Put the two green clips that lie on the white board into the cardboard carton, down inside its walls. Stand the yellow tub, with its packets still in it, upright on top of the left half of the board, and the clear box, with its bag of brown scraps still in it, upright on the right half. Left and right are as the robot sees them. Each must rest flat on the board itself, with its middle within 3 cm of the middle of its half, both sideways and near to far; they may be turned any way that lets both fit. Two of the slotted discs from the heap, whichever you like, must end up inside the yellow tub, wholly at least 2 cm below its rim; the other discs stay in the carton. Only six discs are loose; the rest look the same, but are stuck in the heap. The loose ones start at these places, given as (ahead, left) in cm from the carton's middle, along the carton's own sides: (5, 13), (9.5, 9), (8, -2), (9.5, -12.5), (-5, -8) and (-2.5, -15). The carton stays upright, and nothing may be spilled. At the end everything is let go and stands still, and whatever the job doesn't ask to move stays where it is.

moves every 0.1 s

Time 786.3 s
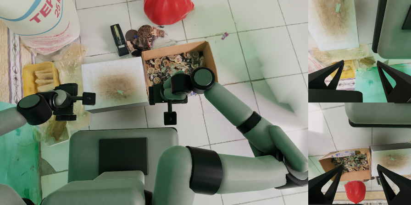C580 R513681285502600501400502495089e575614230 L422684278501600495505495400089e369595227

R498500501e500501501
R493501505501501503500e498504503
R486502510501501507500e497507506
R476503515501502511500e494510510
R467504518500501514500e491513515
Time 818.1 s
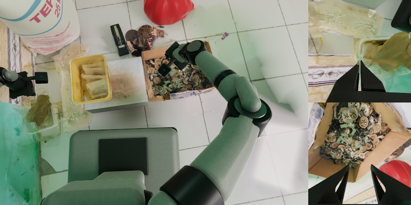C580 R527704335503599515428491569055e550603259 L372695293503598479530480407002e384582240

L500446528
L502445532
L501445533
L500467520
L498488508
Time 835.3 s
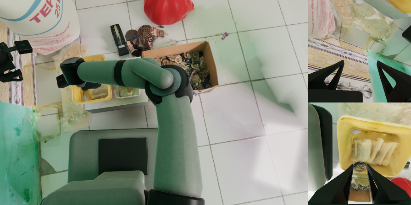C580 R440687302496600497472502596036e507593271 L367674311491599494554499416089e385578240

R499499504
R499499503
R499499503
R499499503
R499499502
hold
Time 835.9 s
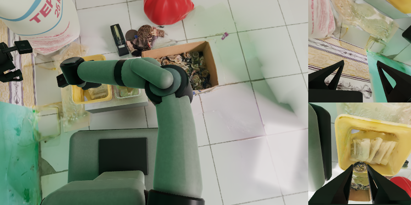C580 R440687303496600498472501596036e507594271 L367674311491599494554499416089e385578240

hold
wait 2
R500520501e495512502
R500556501e486534503
R500567497e484541503
R494538489497499501500e490525501
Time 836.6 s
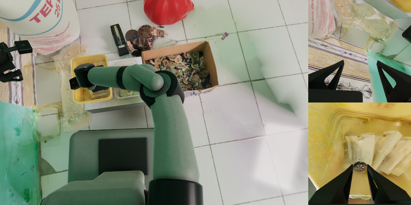C580 R444705304499600499474501597036e504603272 L367674311491599494554499416089e385578240

R489507493
R493497500
R497499500
R498499500
R498499500
R498499500
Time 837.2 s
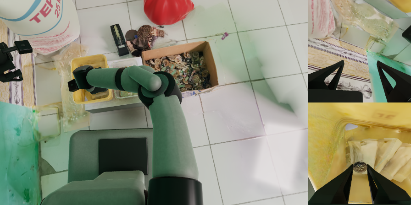C580 R442706303497600498474501596036e503604272 L367674311491599494554499416089e385578240

R498499500
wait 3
R500500500500500500514
R500500500500500500511
R500500500500500500507
hold
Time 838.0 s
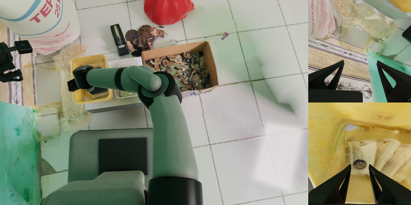C580 R442706303497600498473501596046e503604272 L367674311491599494554499416089e385578240

hold
hold
R500492500
R500483500
R500464500500500500510
R505451501500501498510
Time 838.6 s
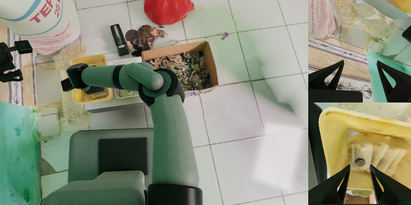C580 R439695302495600499471500596053e504598271 L367674311491599494554499416089e385578240

R507448503500502498505
R506452502
R508462500
R507468501
R506484500
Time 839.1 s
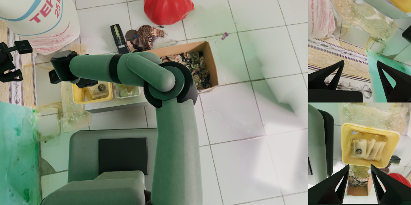C580 R439674304495600500471498596055e507584269 L367674311491599494554499416089e385578240

R505496499
R505502498
R505502497
R505502497498501498500
R503502498
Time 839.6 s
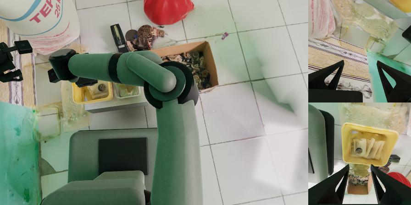C580 R440673304496600500472499596055e507583268 L367674311491599494554499416089e385578240

R502502499
hold
hold
R499500503500502502500e503503501
R496501511499506508500e511509503
R495502524499512517500e521518505
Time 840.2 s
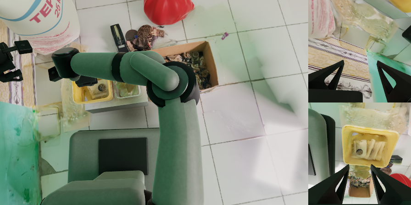C580 R438674305489599497477500597055e510586269 L367674311491599494554499416089e385578240

R501503542501520523500e532527506
R515507555501528525500e540535504
R532515564502534526500e544542500
R556524571503540525500e548547494
R585535571503546521500e549549487
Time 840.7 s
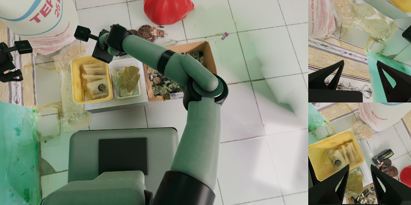C580 R451678336450585519534499594055e529603270 L367674311491599494554499416089e385578240

R611547563502550515500e547547481
R630557546501550508500e542544476
R638561525500548503500e538539473
R634558506500543499500e532532472
R620549492499536496500e526525475
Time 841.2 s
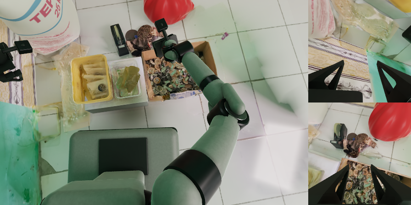C580 R513704355474579555592503539055e549622260 L367674311491599494554499416089e385578240

R592536486499528496500e518517480
R557520489500517497500e511509488
R524507496501507498500e504504495
R502497504
R500495505
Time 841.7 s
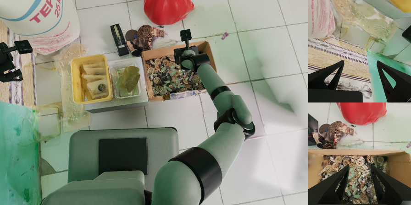C580 R535713350489581557598500520055e554626254 L367674311491599494554499416089e385578240

R500496504
R500497504
R500497504
R500498503
R500499502
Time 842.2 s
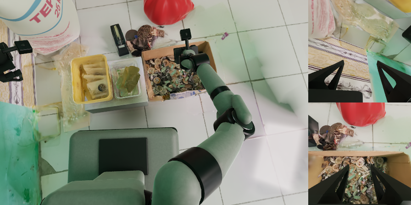C580 R534712351489581558598499519055e554626255 L367674311491599494554499416089e385578240

hold
hold
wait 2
R500506500
R500512500
R499515500
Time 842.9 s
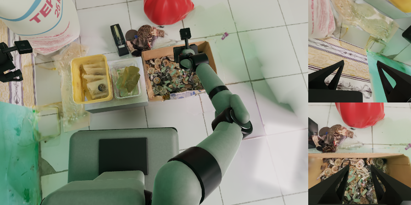C580 R534713353490580560598498518055e552628255 L367674311491599494554499416089e385578240

R498519498
R496514498
R496513499
R497514500
R497517499
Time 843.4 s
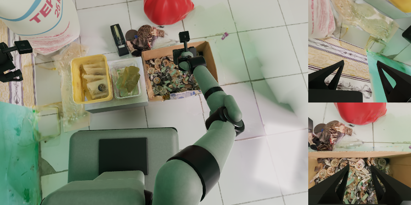C580 R535720353491580560598498518055e549631256 L367674311491599494554499416089e385578240

R496518498
R496518498
R496513498
R496513498
R497515500
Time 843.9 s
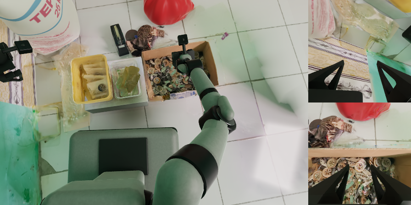C580 R534726353490580560598498518055e545635258 L367674311491599494554499416089e385578240

R497518499
R495517497
R494516497
R496516499
R497514498
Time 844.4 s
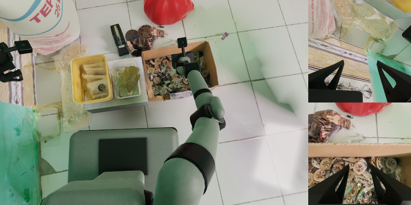C580 R535733354491580560598498518055e539638260 L367674311491599494554499416089e385578240

R495513497
R495513498
R496512498
R496511497
R496507497
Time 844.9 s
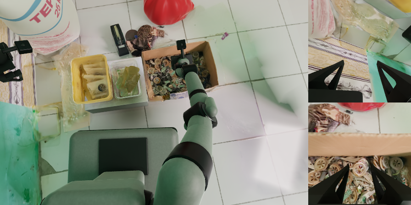C580 R534737353491580559598498518055e535640261 L367674311491599494554499416089e385578240

R496505498
R497504498499499502495
R497503498499499502495
R498503498499499501490
R499503497499499500490
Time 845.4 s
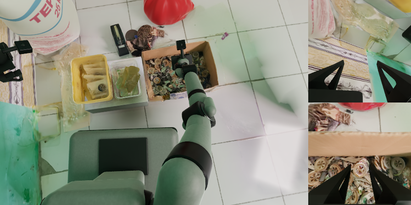C580 R534738354490580559598499518044e534640262 L367674311491599494554499416089e385578240

R498503497499499501490
R499502498499499501490
R499501499500499500490
R501501499500500500490
R501500499500500500495
